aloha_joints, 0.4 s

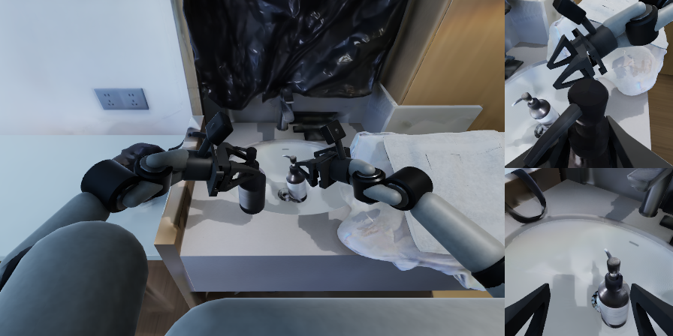R joints 4 47 -15 -133 35 33 -5, 533 -88 95, 72 55 -42, 60 -80 -2, 67. L joints 17 60 11 -148 41 24 -47, 422 57 179, 25 -92 -31, -97 -26 -2, 28. Torso joints 648. Base. Camera 65 59 538, 70 0 -71, 0 -100 0
[0.300, 1.044, 0.200, -2.590, 0.708, 0.420, -0.829, 0.32, 0.071, 0.820, -0.261, -2.326, 0.613, 0.580, -0.081, 0.74, 0.648, 0.000, 0.000, 0.000]

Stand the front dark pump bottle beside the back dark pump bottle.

[0.463, 1.135, 0.319, -2.603, 0.735, 0.294, -0.898, 0.00, 0.025, 0.770, -0.317, -2.272, 0.622, 0.673, 0.047, 0.74, 0.648, 0.000, 0.000, 0.000]
